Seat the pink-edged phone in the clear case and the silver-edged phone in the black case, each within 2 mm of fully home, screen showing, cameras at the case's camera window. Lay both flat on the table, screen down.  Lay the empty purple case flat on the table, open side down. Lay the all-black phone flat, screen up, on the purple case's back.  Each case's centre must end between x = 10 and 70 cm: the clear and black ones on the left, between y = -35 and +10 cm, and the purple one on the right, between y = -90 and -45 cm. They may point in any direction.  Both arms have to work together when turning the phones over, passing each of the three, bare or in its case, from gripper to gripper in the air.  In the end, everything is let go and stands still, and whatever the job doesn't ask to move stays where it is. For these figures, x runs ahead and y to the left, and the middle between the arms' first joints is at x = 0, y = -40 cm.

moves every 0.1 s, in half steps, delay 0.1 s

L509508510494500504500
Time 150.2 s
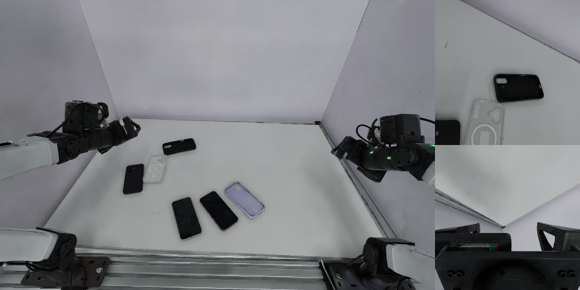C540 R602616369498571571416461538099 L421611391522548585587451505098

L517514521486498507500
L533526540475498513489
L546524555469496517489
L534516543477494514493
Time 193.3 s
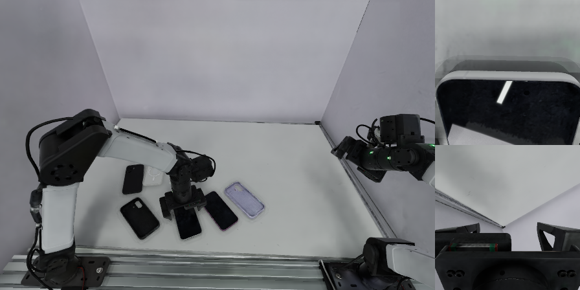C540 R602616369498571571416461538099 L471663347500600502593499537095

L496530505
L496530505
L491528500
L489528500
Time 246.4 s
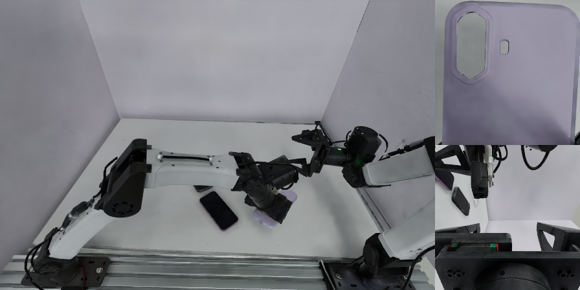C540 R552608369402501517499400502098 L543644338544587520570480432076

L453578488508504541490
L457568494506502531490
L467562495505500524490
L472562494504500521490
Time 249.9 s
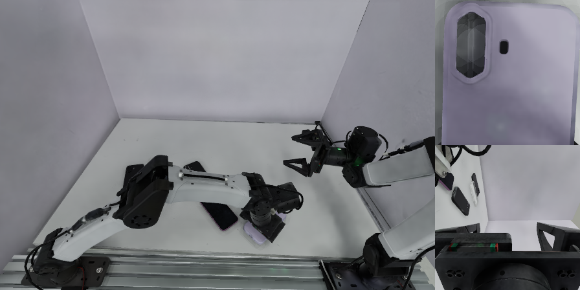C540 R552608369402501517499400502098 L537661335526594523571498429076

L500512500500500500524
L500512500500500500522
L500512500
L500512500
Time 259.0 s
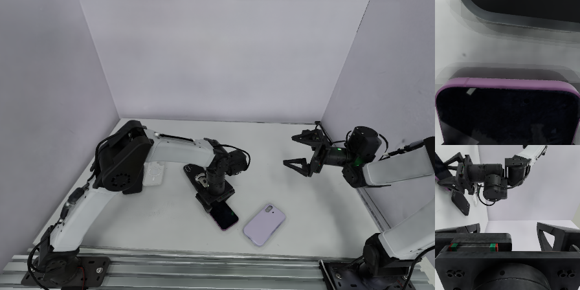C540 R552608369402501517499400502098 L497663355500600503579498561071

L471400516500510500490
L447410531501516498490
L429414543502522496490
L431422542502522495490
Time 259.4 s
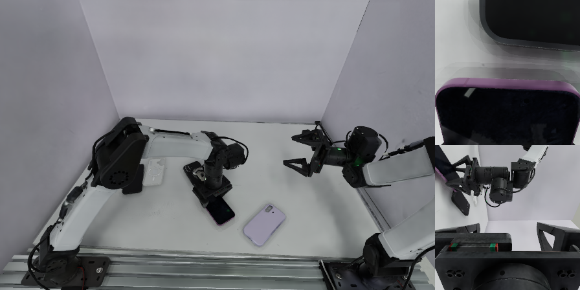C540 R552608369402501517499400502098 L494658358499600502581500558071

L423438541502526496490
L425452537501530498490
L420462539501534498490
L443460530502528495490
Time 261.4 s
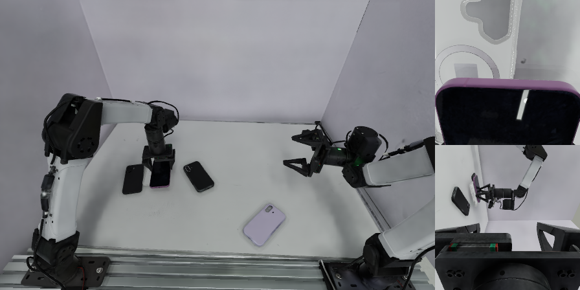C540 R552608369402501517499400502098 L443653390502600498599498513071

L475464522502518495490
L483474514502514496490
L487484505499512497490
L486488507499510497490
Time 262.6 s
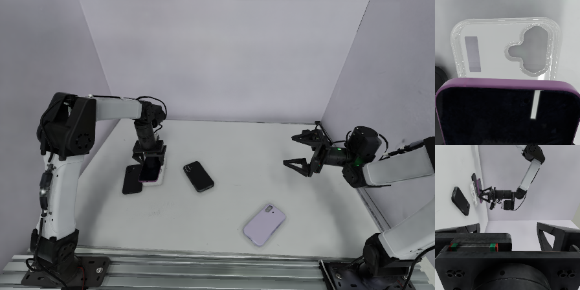C540 R552608369402501517499400502098 L435653395503600499600497505071

L502492501
L503490499
L503490499
L503490499
L502490501
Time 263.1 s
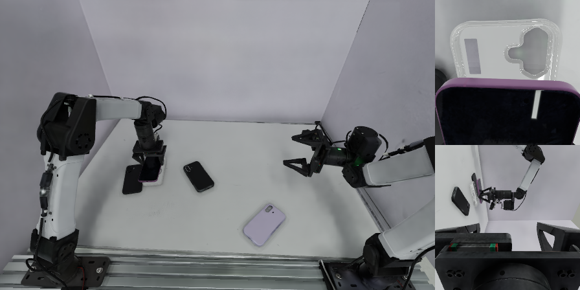C540 R552608369402501517499400502098 L435653396503600499600497504071

L501490503
L501490503
L501492503
L502492501
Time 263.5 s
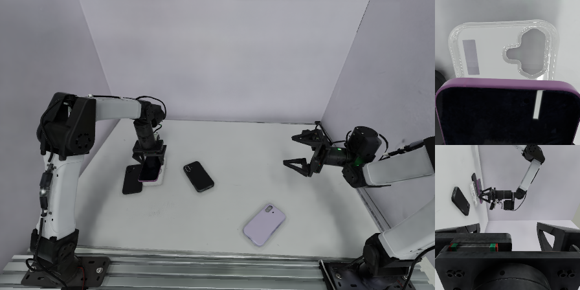C540 R552608369402501517499400502098 L435653396504600499600496503071

L500494500
L500494500
L500496500
L500496500
L500496500
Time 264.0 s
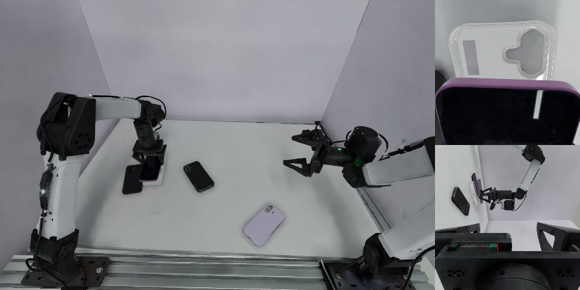C540 R552608369402501517499400502098 L435653396504600499600496503071

L500496500
hold
L500496500
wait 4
L499502506500496500490
L499506513500494500490
L499516522500490500490
L498526525500488500490
L496534518497488501490
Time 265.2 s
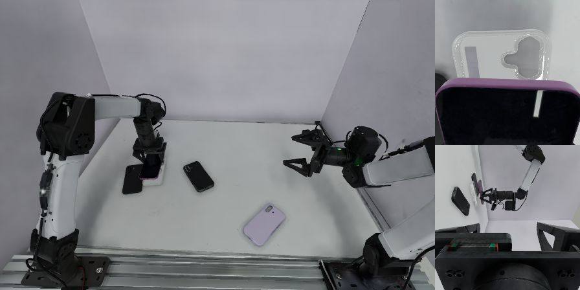C540 R552608369402501517499400502099 L436651398505600501600495504071

L497548512492490503490
L497552507492492503490
L499548508492494503490
L498546505495494502490
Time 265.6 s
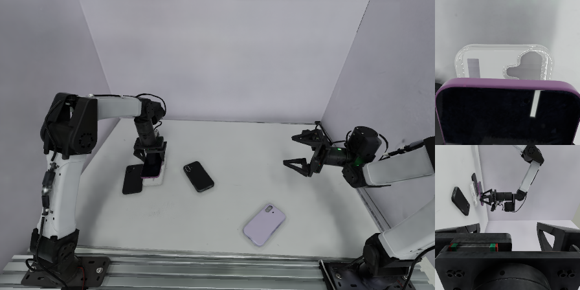C540 R552608369402501517499400502099 L435653400505600501600495507071

L498546505495494502490
L498544504495494502490
L497546503495496502490
L497546503495496502490
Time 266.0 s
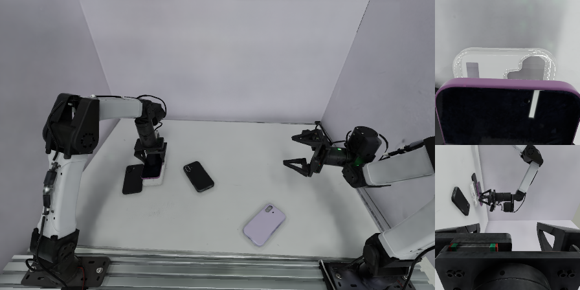C540 R552608369402501517499400502099 L435654400505600501600495508071

L497544503
L497542501495496502490
L498540499495496502490
L496540498495496502490
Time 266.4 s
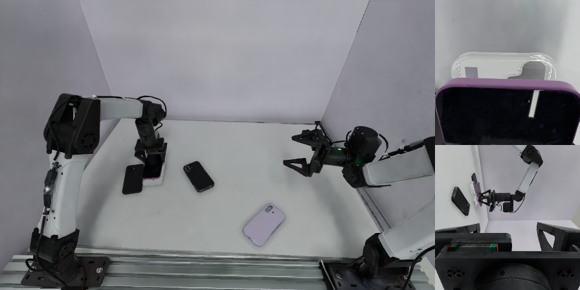C540 R552608369402501517499400502099 L435655401505600501600495508071

L497538497495496502490
L497538497495496502490
L496536494495498502490
L496526494495498502490
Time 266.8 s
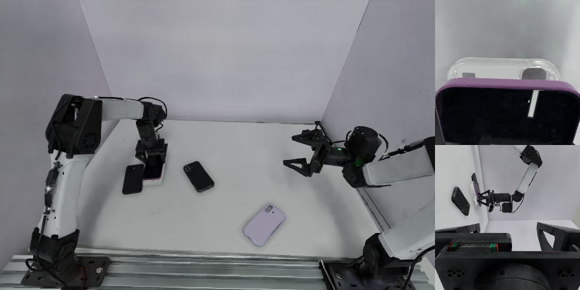C540 R552608369402501517499400502099 L435657401505600501599495509071

L496514494
hold
hold
hold
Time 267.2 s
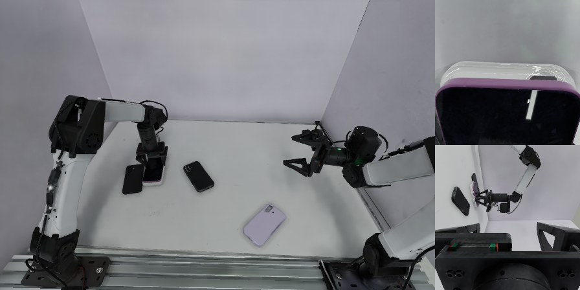C540 R552608369402501517499400502099 L435660401504600499599496510071

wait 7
L500496500500500500519
L500498500500500500519
L500498500500500500518
L501498503
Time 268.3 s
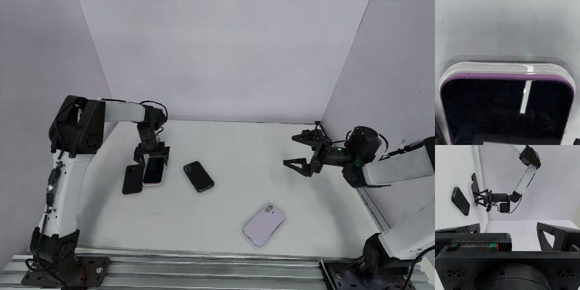C540 R552608369402501517499400502099 L435660401504600499599496510089

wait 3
L501484503
L501468503
L501454503
L501446503
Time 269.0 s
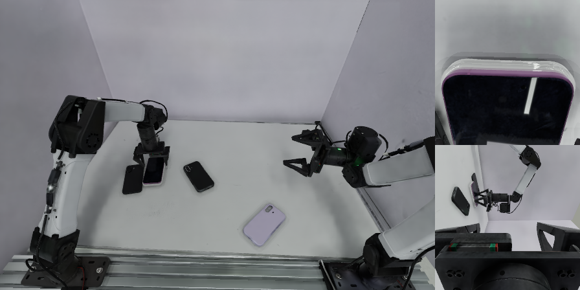C540 R552608369402501517499400502099 L435659401504600498599496510090

L500456496503502499484
L501468487504502502484
L501476483506504501472
L501486478505504502482
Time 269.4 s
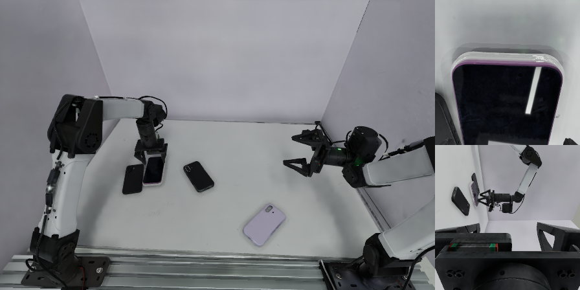C540 R552608369402501517499400502099 L435655400504600498599496510068

L503492479507506503472
L506494485510506502483
L507514494510506502489
L510530502511504500500
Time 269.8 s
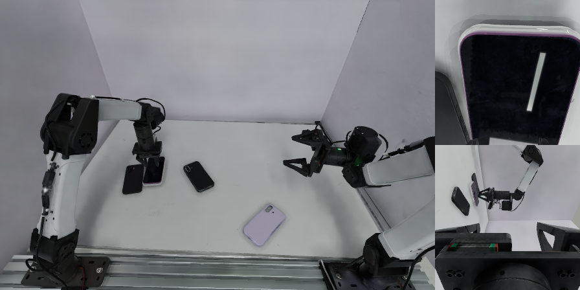C540 R552608369402501517499400502099 L433656396503600496599497510041

L509536508511504500500
L509538508508504501500
L509534508506504501500
L508538508505504502500
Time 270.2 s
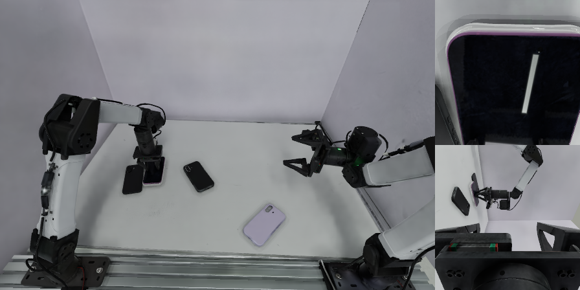C540 R552608369402501517499400502099 L434660396504600499599497510041

L505536502
L505534502
L506532501
L507526499
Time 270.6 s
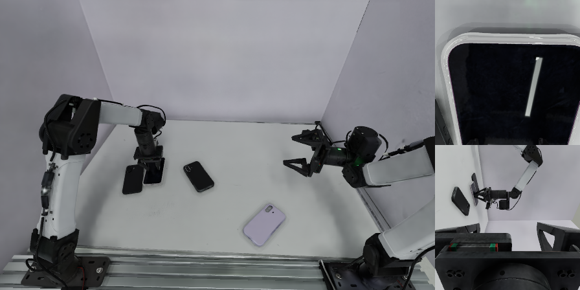C540 R552608369402501517499400502099 L434661396504600501599496509041

L506526496
L504526495
L504526495
L504526495
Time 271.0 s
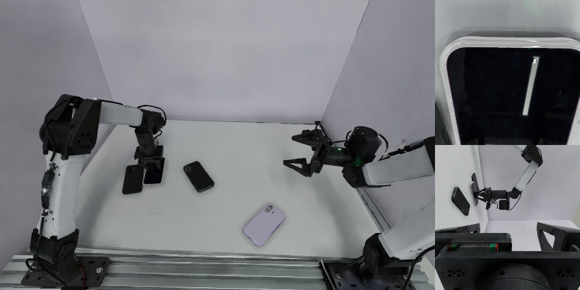C540 R552608369402501517499400502099 L434661397503600502600497509041

L504514495
L504502495
L504478495
L504456495
L503426497497502501511
L504400502500502500511
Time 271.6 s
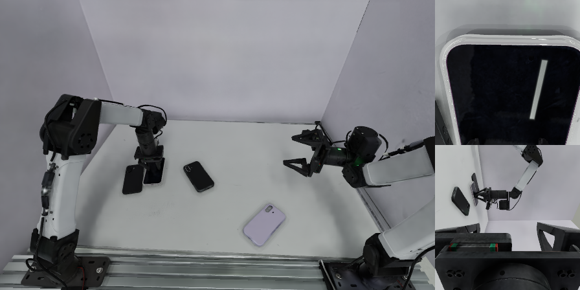C540 R552608369402501517499400502099 L434660397503600501600497509042

L503372503500500500534
L500356500500500500527
L498358495500500500532
L495372487500502500517
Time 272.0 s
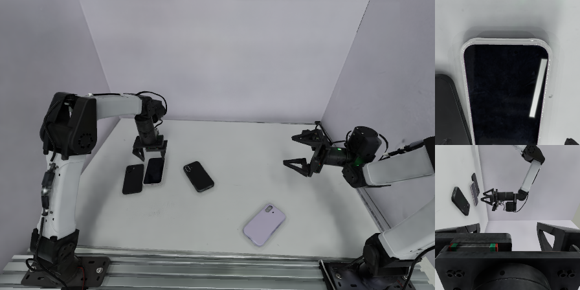C540 R552608369402501517499400502099 L436648400503600502600497508080

L492408479497502501510
L491438476
L493454482
L495460487
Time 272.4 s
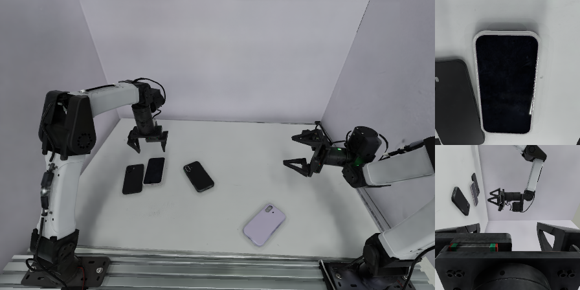C540 R552608369402501517499400502099 L435639399502600500600498508093

L497460492
L497460497505500498500
L498462499505500498500
L499468502505500498500
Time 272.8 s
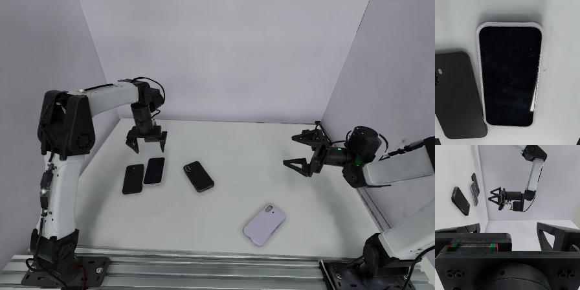C540 R552608369402501517499400502099 L435637398502600499600498508093

L500484500
hold
L501508498
L500508500
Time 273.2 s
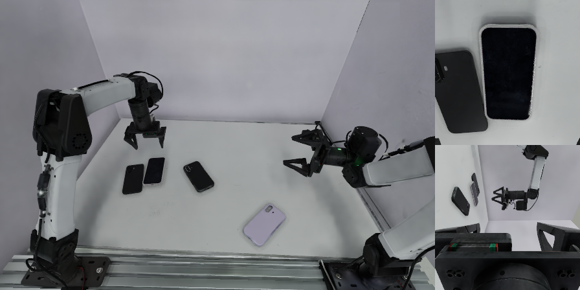C540 R552608369402501517499400502099 L435633398503600502600497508093

L500508500
L500508500
L500508500
L500508500
L500508500
L500508500
L500508500
L500536511
L499562523
L500574526
L500590535
L498592540
L496580540
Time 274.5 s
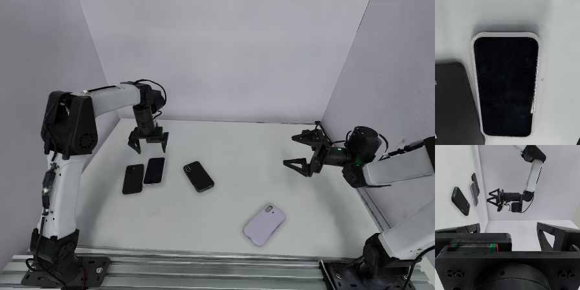C540 R552608369402501517499400502099 L436642400502600500600498507093

L492584542
L492588544
L491580540
L493574530
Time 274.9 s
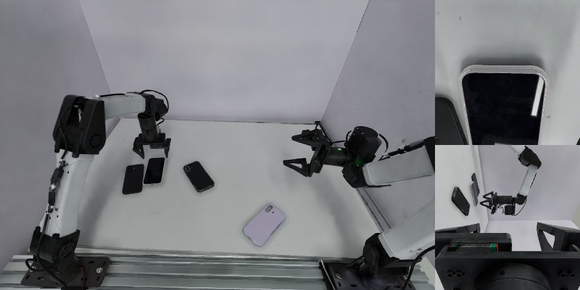C540 R552608369402501517499400502099 L435654405502600499600498507093

L496560524
L498548519507500499500
L495550511
L494550504
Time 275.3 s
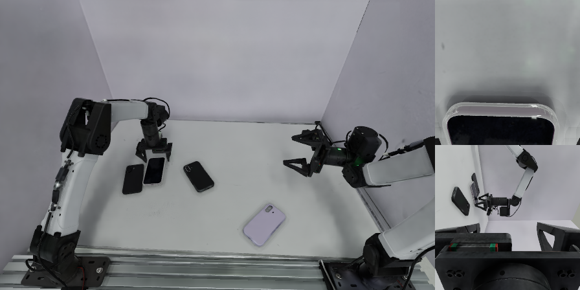C540 R552608369402501517499400502099 L435661408502600501600498507093

L494544504
L494534504
L494528504
L494528504
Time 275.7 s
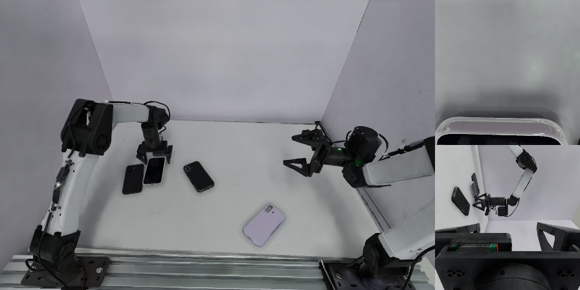C540 R552608369402501517499400502099 L435664408503600501600497506093

L494528504
L494528504500496500460
L494528504500496500460
L493528501497496501471
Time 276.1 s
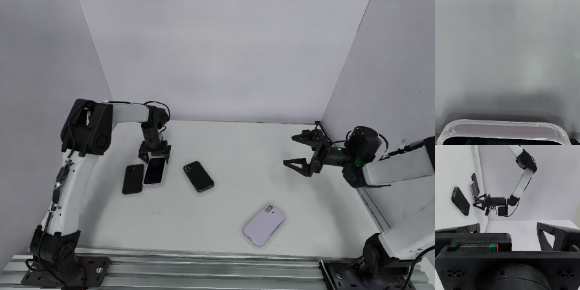C540 R552608369402501517499400502099 L435664408503600502600497506077

L494526499497498501476
L494526499497498501476
L494526499497498501476
L494512499
L494496499
L494466499
L494436499
L495436502
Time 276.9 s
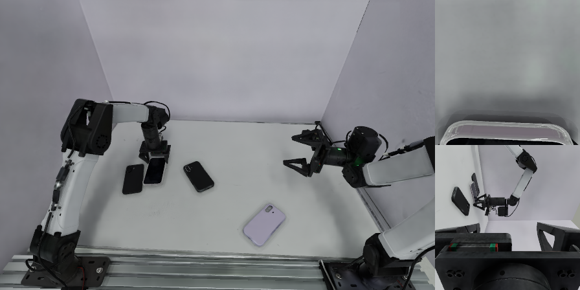C540 R552608369402501517499400502099 L435663408503600502600497506075

L507418499501496492490
L516412488503494484490
L536406477505492469490
L560394474511490455490
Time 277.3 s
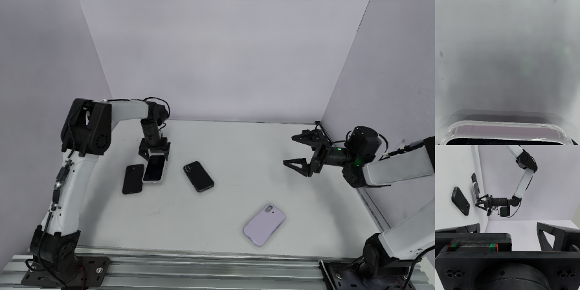C540 R552608369402501517499400502099 L436660408504600501600496506075

L576388472515488441490
L588388478519488436490
L597394483522488431490
L602398486520490430490
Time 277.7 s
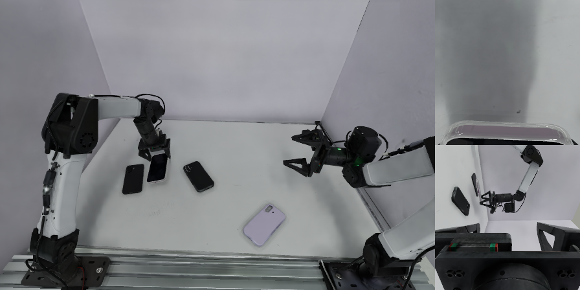C540 R552608369402501517499400502099 L442652402523597504597477511075

L604396487520490428490
L610392489521490426490
L612386488524492425490
L614380489525492423490
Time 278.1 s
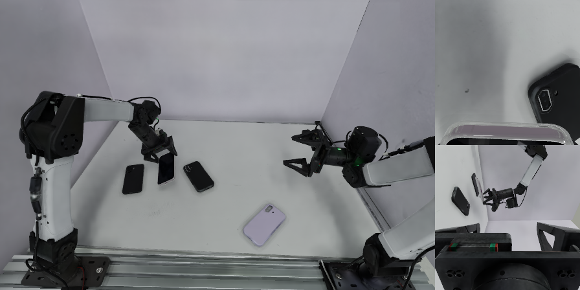C540 R552608369402501517499400502099 L451647398545588511587453516075

L612376492526492422490
L612374492526494422490
L589384502522498435490
R481502503 L589380502524498436490
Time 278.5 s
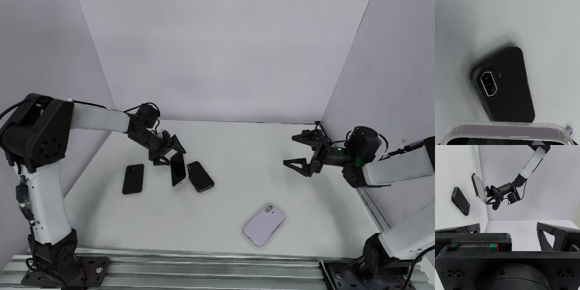C540 R552608369402501517499400502099 L463642393565574519571432517075

R462504507 L590374500525498432490
R436508511 L592374490526498431490
R418510519 L595368487526500431490
R441506525502506501500 L575372498526502441490
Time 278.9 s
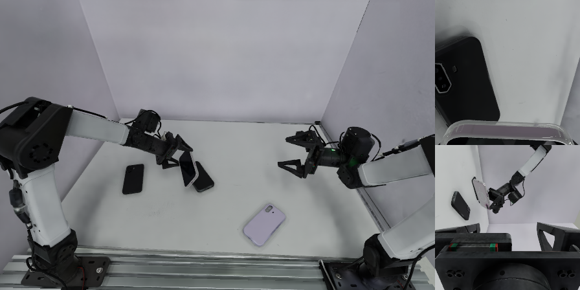C540 R546609368401502514499400503099 L471639391577558526556419518075

R452500529504510502500 L565372502526502446490
R449498532505510502500 L561368500526502446490
R428500534505510502500 L569368491527502442490
R418500527505506502500 L569368487527504442490
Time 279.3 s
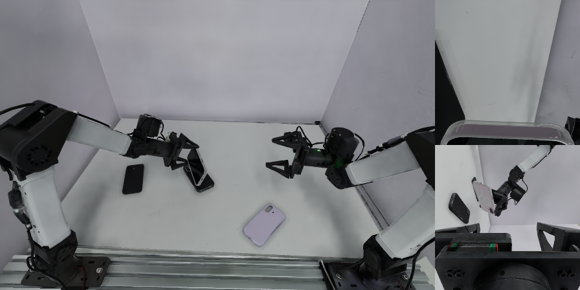C540 R536611370401502515498400504099 L478634390584544531541410517075

R423500527504508502500 L570368485529504443490
R436498531505510502500 L560372492528502447490
R444496532505512502500 L553384495526500450490
R454498530504510502500 L545400498523500458490
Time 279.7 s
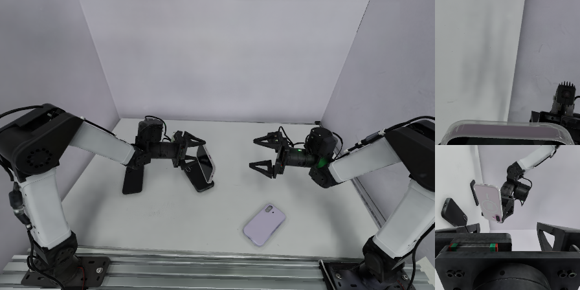C540 R523613371401503514498400504099 L487625387591523534521403511075

R461496524504508502500 L536416498520498463490
R469494521505508502500 L529422499518498469490
R474496519504506502500 L524424500517500470490
R478498516504506502500 L522426499518500473490
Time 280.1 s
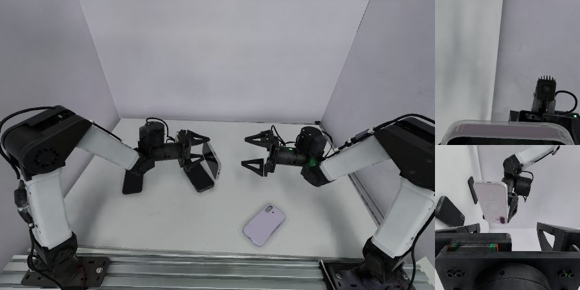C540 R518613373401503515498400503099 L490623387592515536513401509075

R478496516504504502500 L520430498518500475490
R478496516504504502500 L519432495518500475490
R478498515 L520434494515500476490
R483498514 L518436495514502478490
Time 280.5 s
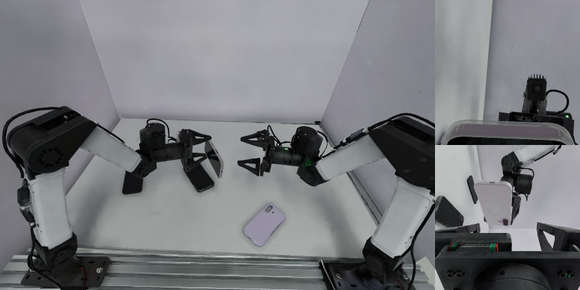C540 R515613374401503516498400503099 L492621386592510537508401507075

R488498512 L514438497515502480490
R493496512 L512438499514502482490
R493496510 L509440500514502482490
R494496508 L509442500514502484490
